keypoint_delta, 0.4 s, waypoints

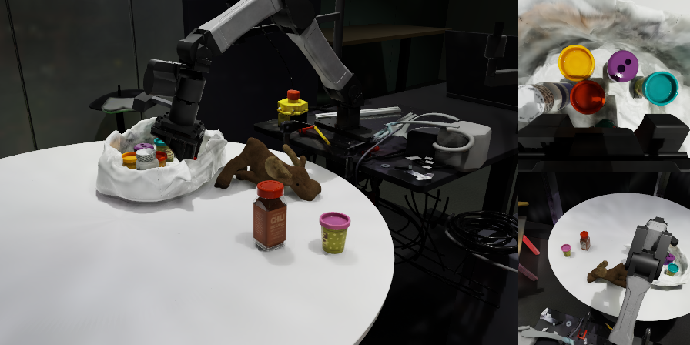R -152 381 1001, -29 95 4, 12 -1 99, 41. Camera 414, 0 37 93, 100 0 0

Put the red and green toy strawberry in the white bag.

R500501502501500485504500513
